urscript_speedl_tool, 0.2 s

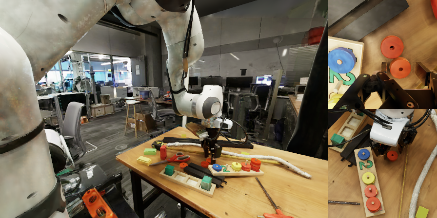R 206 379 611, -1 100 0, -27 0 96, 48. Camera 398, -1 21 98, 100 3 0

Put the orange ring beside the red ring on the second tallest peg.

speedl(in_tool([0.000, 0.001, 0.002, 0.00, 0.00, 0.00]), a=5)
rq_move(105)
